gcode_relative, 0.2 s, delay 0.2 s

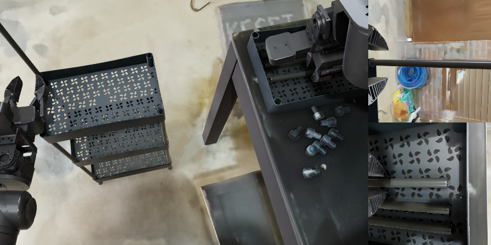R 503 -350 762, 8 -17 -98, 99 8 7, 23. L 586 327 701, 98 -1 -21, -1 -100 0, 42. Camera 147 -4 1467, 35 -4 -94, -12 -99 0

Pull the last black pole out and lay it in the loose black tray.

T1 G91 G1 X-0.2 Y0.8 Z5.0 A0.0 B0.0 C0.0 S23.8
T2 G91 G1 X0.0 Y0.0 Z0.0 A0.0 B0.0 C0.0 S42.0
